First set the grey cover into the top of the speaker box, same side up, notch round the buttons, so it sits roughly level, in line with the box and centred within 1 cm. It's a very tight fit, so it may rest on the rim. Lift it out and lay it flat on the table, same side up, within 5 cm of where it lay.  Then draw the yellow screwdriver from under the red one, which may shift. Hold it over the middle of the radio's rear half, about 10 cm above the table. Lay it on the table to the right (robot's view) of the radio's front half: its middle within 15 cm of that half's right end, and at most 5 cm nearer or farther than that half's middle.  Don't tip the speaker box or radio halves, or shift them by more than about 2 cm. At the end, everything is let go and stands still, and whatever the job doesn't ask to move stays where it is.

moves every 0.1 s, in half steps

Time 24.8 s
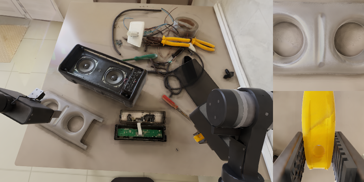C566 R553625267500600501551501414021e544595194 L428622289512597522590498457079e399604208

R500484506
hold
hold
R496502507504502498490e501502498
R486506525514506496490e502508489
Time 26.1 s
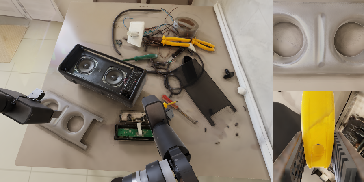C566 R510622288489579560530560426021e548606177 L428622289512597522590498457079e399604208

R399498481518498521490e510516464
R439500484511496512490e507510477
R477502490503498505490e504504490
R497502497
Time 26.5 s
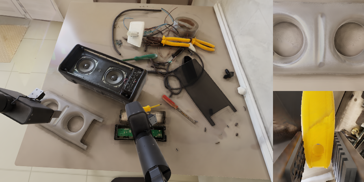C566 R499622286482574565526567431021e549608172 L428622289512597522590498457079e399604208

hold
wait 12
R510504501497502497490e499498504
R539512504488508495490e500496516
R571518506480514493490e498490530
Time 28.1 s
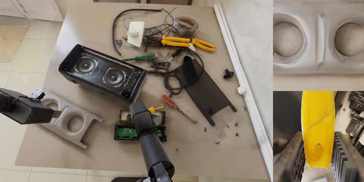C566 R503624285485577562525564427021e549607173 L428622289512597522590498457079e399604208

R597520505471520491490e497486543
R612520497463524491490e495480554
R614512485457524492490e496476560
R606504470454522497490e497472561
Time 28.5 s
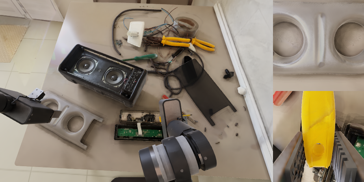C566 R528629281500594535513535407021e549603185 L428622289512597522590498457079e399604208

R592492461455520500490e498472560
R575486457458518503490e498472554
R554480459465514504490e499474547
R536480465472510505490e498480536
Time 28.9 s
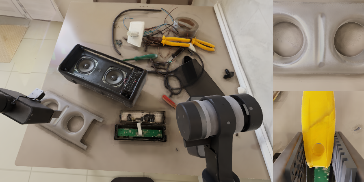C566 R542627271501600505501505400021e548598194 L428622289512597522590498457079e399604208

R519486482483506504490e499486523
R507494495494502500490e499494510
hold
hold
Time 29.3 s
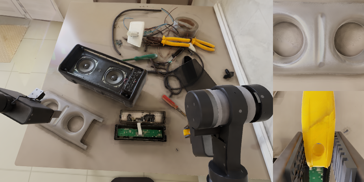C566 R544626270500600501499501400021e548597197 L428622289512597522590498457079e399604208

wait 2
R500534503e503508487
R500600503e509524463
R501616493e510528455
R502566486e507516474
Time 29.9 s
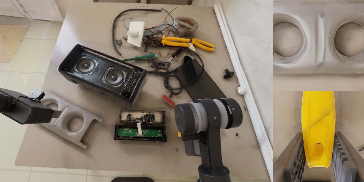C566 R544642270500600500500500400021e549600192 L428622289512597522590498457079e399604208

R501516493
hold
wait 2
R500508500502502501490
R502516501
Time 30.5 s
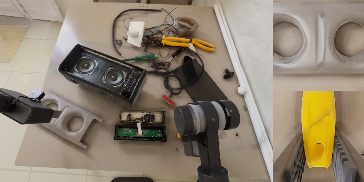C566 R544644270500600501500501400021e549600191 L428622289512597522590498457079e399604208

R502514501e478490492
R501512498e474488490
R491506495497500503519
R496502499499500502519
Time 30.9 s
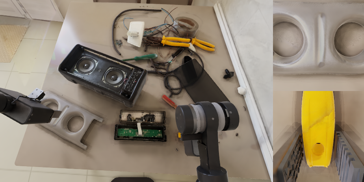C566 R545646270500600501498501400033e547600189 L428622289512597522590498457079e399604208

R499502502500500500513
hold
hold
hold
R500452500
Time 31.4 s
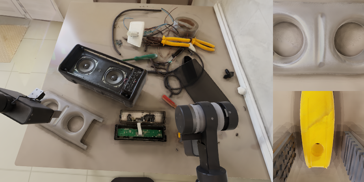C566 R545645270500600500499500400040e547599190 L428622289512597522590498457079e399604208

R500404500
R499386504
R498384506
R498432506
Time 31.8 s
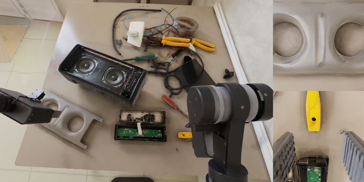C566 R545624270500600500499500400040e544594196 L428622289512597522590498457079e399604208

R499478507
hold
hold
hold
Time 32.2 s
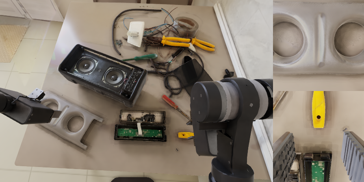C566 R545622270500600501498501400040e544594198 L428622289512597522590498457079e399604208

hold
hold
hold
hold
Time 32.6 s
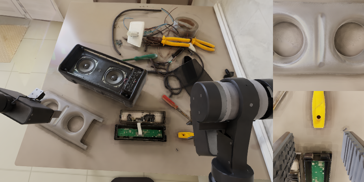C566 R545622270500600501498501400040e544594198 L428622289512597522590498457079e399604208

hold
hold
hold
hold
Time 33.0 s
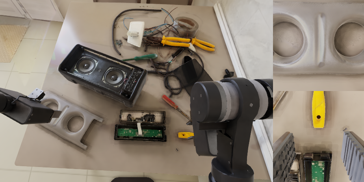C566 R545622270500600501498501400040e544594198 L428622289512597522590498457079e399604208

done
